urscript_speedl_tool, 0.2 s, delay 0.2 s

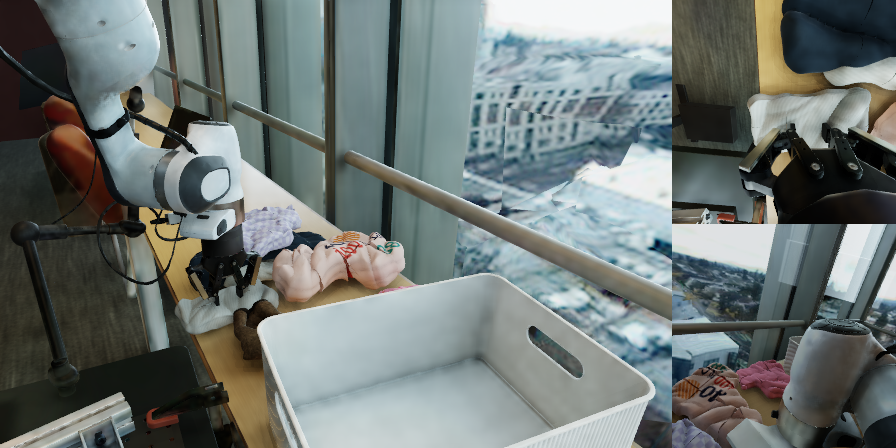R -205 507 810, 0 100 -1, 85 0 52, 43. Camera 527, 0 39 92, 100 0 0

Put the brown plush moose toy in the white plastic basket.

speedl(in_tool([-0.035, 0.018, -0.166, -0.02, 0.01, -0.26]), a=5)
rq_move(50)
